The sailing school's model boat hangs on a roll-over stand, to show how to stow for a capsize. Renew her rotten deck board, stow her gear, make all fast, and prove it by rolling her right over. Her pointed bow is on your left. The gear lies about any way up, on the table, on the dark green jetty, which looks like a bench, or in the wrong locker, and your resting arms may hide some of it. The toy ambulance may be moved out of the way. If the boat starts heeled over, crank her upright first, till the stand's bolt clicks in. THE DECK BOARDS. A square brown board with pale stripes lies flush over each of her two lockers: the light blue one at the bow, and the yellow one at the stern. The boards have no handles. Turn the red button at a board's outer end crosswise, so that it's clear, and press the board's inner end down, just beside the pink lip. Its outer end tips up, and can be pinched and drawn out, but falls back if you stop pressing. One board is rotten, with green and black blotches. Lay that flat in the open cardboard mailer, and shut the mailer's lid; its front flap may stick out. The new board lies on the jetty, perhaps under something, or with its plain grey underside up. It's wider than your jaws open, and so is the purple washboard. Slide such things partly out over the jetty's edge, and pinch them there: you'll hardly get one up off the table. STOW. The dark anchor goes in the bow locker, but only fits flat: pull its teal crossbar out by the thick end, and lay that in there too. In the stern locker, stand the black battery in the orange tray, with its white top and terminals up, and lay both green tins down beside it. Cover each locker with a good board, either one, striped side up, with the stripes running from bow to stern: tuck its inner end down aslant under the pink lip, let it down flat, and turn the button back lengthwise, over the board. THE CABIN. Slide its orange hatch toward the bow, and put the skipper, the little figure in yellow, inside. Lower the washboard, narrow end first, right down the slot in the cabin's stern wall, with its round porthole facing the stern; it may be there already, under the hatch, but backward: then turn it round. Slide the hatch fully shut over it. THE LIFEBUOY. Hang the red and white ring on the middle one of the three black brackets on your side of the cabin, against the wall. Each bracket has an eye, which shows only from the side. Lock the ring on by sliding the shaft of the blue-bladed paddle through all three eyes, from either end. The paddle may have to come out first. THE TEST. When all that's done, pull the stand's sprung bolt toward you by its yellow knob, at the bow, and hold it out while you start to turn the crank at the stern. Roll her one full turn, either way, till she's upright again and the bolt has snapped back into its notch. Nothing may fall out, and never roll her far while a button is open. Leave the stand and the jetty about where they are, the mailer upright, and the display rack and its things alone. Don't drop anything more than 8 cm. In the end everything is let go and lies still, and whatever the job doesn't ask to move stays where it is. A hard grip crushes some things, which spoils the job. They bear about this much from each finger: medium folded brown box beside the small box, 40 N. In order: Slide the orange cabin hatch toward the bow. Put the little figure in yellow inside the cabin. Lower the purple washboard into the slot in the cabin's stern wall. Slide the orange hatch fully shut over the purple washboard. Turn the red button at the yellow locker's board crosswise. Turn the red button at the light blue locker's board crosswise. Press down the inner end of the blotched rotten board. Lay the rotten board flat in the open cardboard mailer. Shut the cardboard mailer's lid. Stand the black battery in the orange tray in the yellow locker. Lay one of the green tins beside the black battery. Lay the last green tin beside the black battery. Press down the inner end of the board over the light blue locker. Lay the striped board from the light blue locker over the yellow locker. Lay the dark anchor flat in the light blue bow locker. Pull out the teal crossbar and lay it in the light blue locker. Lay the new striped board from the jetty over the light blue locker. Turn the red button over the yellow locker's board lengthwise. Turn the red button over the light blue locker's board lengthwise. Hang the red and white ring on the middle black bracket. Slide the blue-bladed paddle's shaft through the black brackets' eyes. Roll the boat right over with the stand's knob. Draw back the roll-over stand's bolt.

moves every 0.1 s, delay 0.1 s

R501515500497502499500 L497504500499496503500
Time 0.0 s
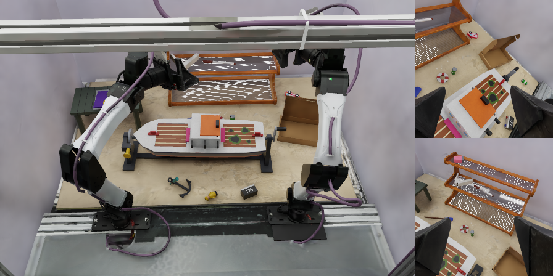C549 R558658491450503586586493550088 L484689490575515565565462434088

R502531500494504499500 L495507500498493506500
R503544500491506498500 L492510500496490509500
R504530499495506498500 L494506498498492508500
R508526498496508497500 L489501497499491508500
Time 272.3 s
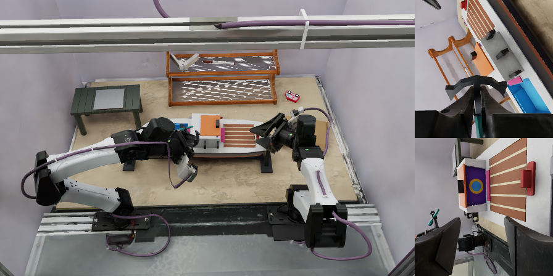C549 R540737469433526569537593501061 L489724450575551542451586483008

R467452499506483504500 L516455501513515478492
R466454498504482504500 L516452500514516477492
R468455497504482504500 L515453500514516478492
R467455497504481504500 L513453499515516478492
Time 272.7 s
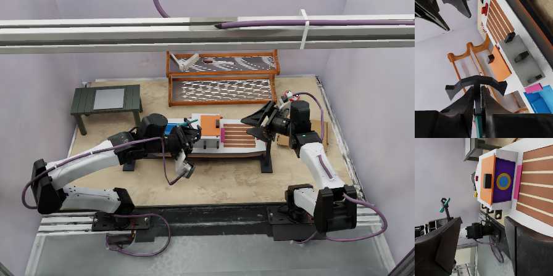C549 R530726471422523558534594509061 L492720453584539537460592494008

R466456495504481505500 L512452497515517477492
R467457494504481505500 L511453495515516478492
R466454493504481505500 L510453494516517478492
R468455493504481505500 L509453493517517478492
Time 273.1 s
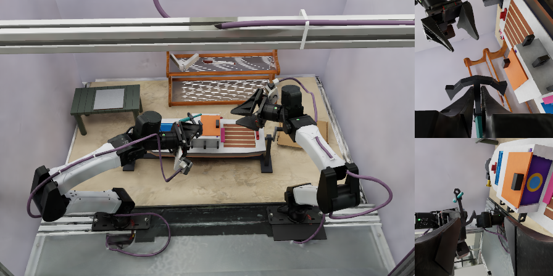C549 R521716472413521544529595514061 L494717455592526530471596503008

R469457493503482504500 L507455493516516478492
R478468491502486503500 L506460493514513482492
R482473491502487503500 L505462491513512484492
R485478490501489502500 L504464492512511485492
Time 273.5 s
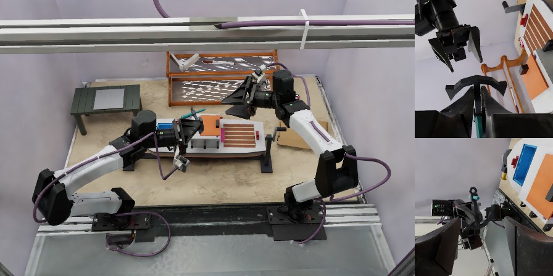C549 R512707473407517532524595520061 L495713455597512522484598513008

R484478490500489502500 L502468493512509486492
R485479490500490502500 L501472494510508488492
R488482489500491502500 L500473494509507489492
R490484490499492501500 L499474495508506490492
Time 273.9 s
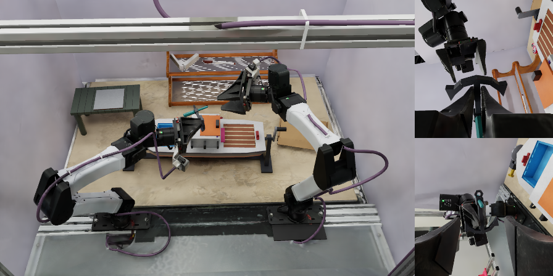C549 R508702473404515525520595523061 L496710454599505516492598519008

R491485491499492501500 L499476495508505490492
R490485491499493501500 L499478495507505491492
R491486490499493501500 L499479496506505491492
R492487489499493501500 L498479497506504492492
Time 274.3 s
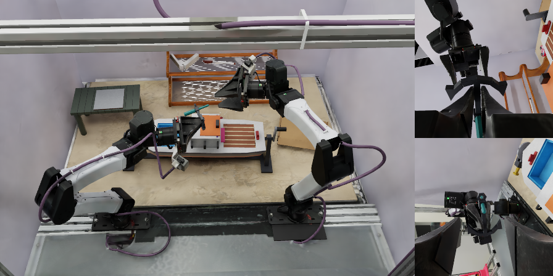C549 R506700474403514520519595524061 L497708454599500513497597523008

R494488490499495501500 L498479497505503493492
R496491490499496500500 L498481496504503493492
R497492490499496500500 L497482496503503494492
R497492490499496500500 L497484497503502495492
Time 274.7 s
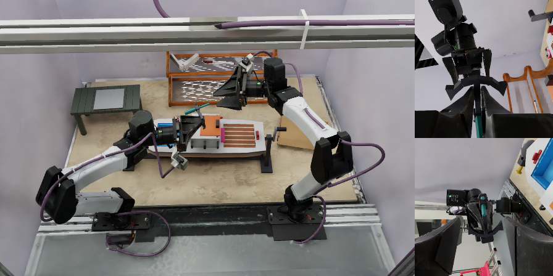C549 R505699473403513518518595524061 L497707454599498511499597525008

R498492491500497500500 L498489498502501496492
R498493491500497500500 L499492498
R498494492 L499495499
R499496494
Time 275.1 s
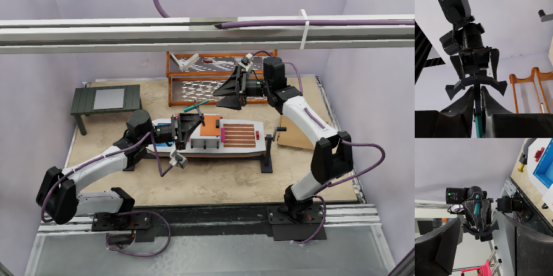C549 R505697472402514516517596524061 L496703453599493509505596527008

R500498496
R501499498
hold
hold
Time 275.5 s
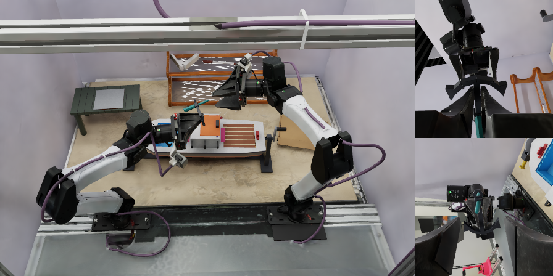C549 R504697471402514515517596523061 L496703453599492509505596527008

hold
hold
hold
hold
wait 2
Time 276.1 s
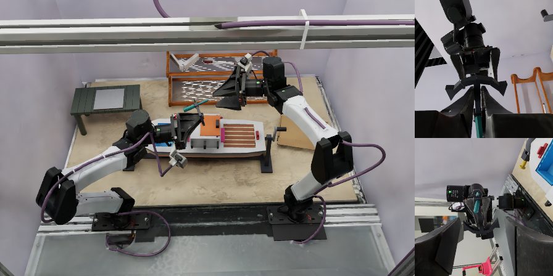C549 R504697471402514515517596523061 L496703453599492509505596528008

hold
hold
hold
hold
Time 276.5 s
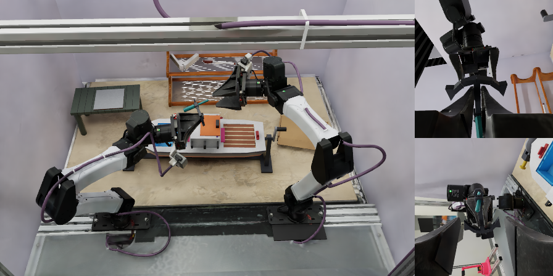C549 R504697471402514515517596524061 L496703453599492509505596527008

hold
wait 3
R492501499
R485503497501501501500
R479504496501502502500
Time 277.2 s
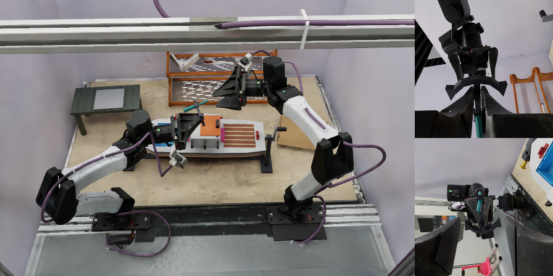C549 R504697470402513514517595525061 L496703453599492509505596527008

R476506498501504502500
R478509501499505502500
R481508503498506502500
R484508504498506502500
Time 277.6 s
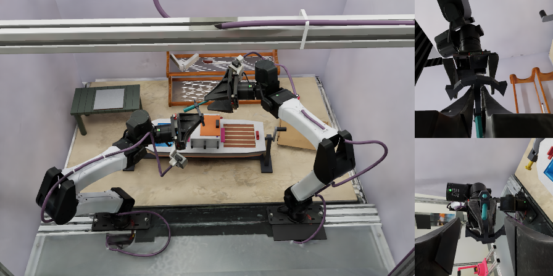C549 R497697467401511513514595528061 L496703453599492509505596527008

R489508506497506501500
R490508506497505500500
R491508505497505500500
R489509504497504500500
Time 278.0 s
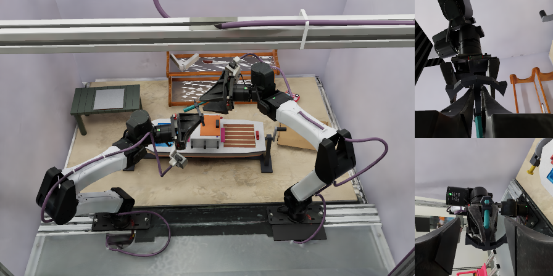C549 R494697466402509515514595529061 L496703453599492509505596527008

R489510504497504500500
R488512504496504500500
R491512506496504500500
R493513506495503500500
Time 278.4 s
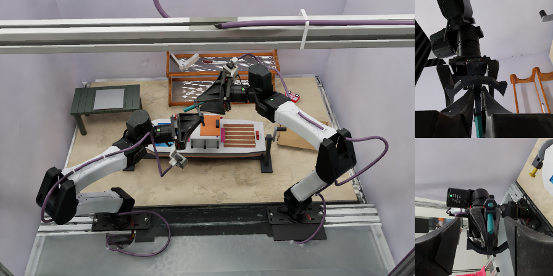C549 R491696465402508517513594531061 L496703453599492509505596527008

R496512507495503499500
R496512507495503499500
R496512507495502499500
R496512507495502499500
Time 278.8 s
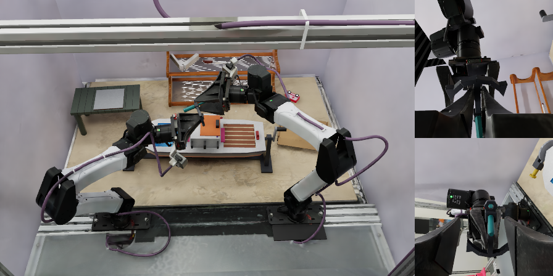C549 R491696466402507517513594531061 L496703453599492509505596527008

R497512506496502499500
R498509504497502499500
R499504501
hold
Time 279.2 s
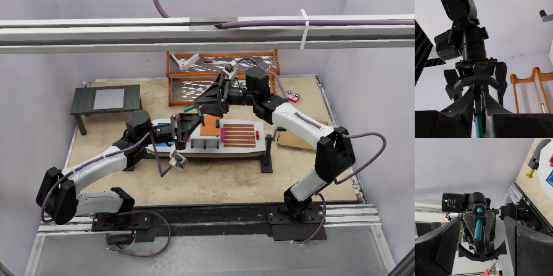C549 R490700467402509519514595526061 L496703453599492509505596527008

R500498499
hold
hold
R500499499500499500460
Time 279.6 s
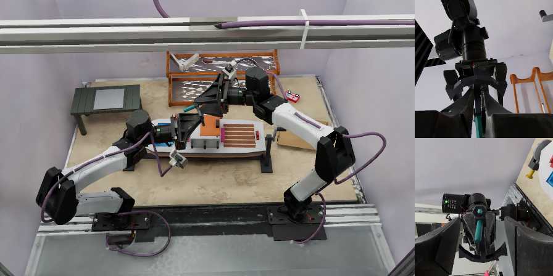C549 R490700467402509520514595526061 L496703453599492509505596527008

R500499499500499500460
R500499499500499500460
R500499500500499500477
R500499500500500500481
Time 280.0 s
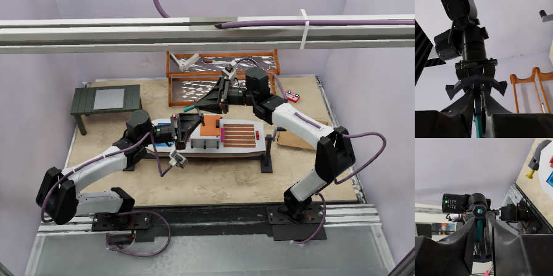C549 R490700467402509519514595526017 L496703453599492509505596527008

R500500500500500499486
R500500500500500499486
R500500500500500499486
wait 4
L500499500500500500540
L500499500500500500540
L500500500500500500535
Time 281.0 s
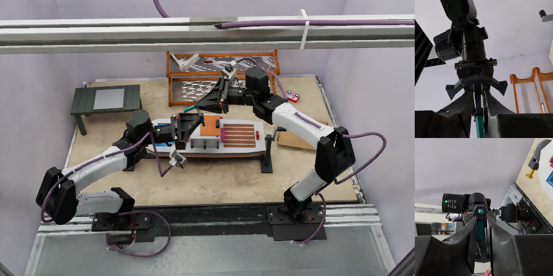C549 R490700467402510519515595526015 L496703454599493510504596527028

R500498502 L501499498
R500497503 L489501493
R500497503 L480504489
R500497502 L477505487
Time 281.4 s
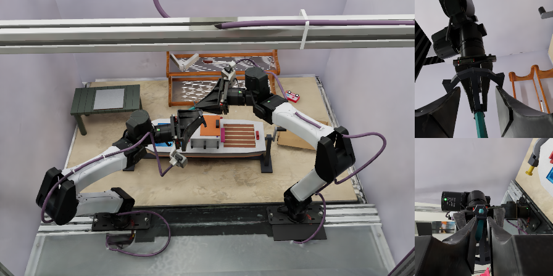C549 R490700466402511518515596525015 L495703454599492511504596528047

R500497502 L479507491498496498500
R500496500 L486514499494491497500
R500496499 L489520509490484494500
R500496499 L490519517488479491500
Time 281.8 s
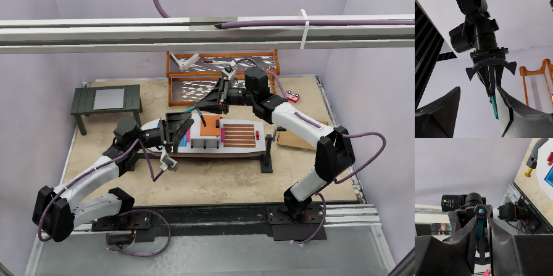C549 R490701467403511519516595525015 L488701450598486514508594533047

R500496499 L489512519489477489500
R500496499 L487505522491476489500
R500496499 L485502522493477489500
R500497499 L485501521494478489500
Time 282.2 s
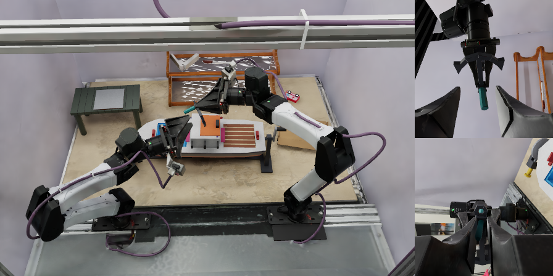C549 R490700467403511519516595526015 L486705451593480530511595529047

R500497499 L485502520494479489500
R500498499 L485501518494479489500
L486500515496483491500
L489502513496487494500
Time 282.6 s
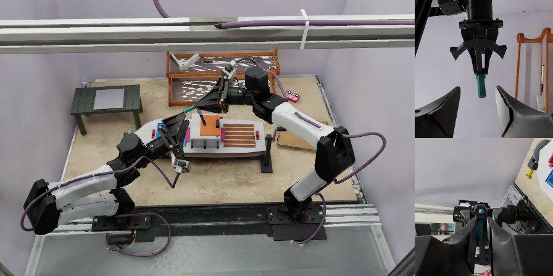C549 R490700467402510519515595526015 L484704454586474543514595529047

L492504511497491496500
L495504507498495498500
L499505504498497499500
L500506502
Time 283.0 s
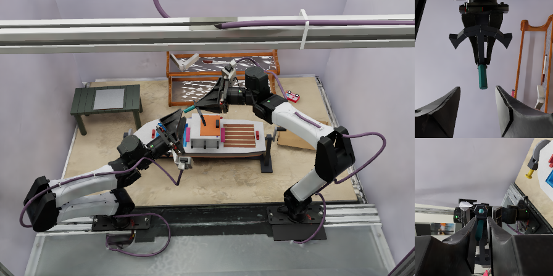C549 R490700467402510520515595526015 L481703456580470552517594529047

L501505502
L501504501
hold
hold
